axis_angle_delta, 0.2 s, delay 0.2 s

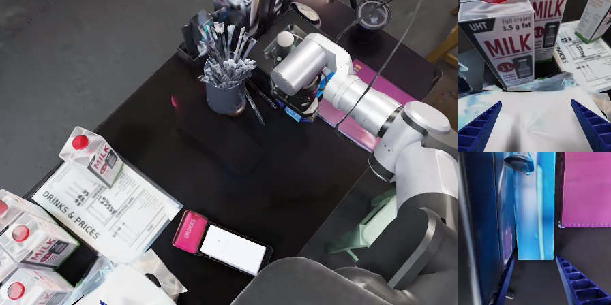R 352 -481 18, 2 -17 -99, -100 -9 0, 63. L 343 214 112, 79 -14 -59, -15 -99 3, 103. Camera 156 -31 1038, 22 -23 -95, -73 -69 0

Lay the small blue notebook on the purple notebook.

right position: 0.0 -0.1 -0.1; rotation: 0.13 0.39 -0.91 0.2; gripper: 0.5
